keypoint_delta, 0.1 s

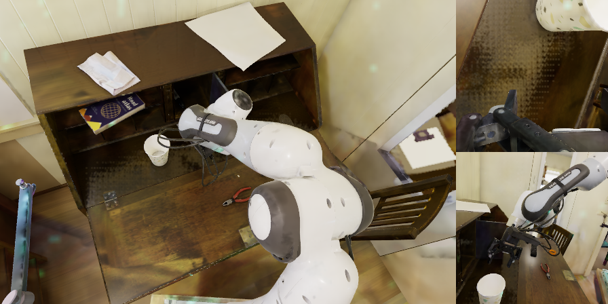R -24 938 549, -42 90 14, -68 -41 61, 88. Camera 1017, 11 88 47, 99 -13 0

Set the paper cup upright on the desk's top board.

R517517489424473462482475507
